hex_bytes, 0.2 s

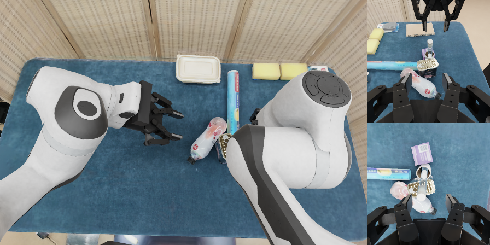R 199 613 163, -3 100 1, -3 1 -100, 55. L -10 574 197, 77 63 -3, -4 1 -100, 50. Camera 868, 1 94 34, 100 -1 0

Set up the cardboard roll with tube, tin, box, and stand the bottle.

7CE78183F8057F57E45A58DF6F89958079E87D5696
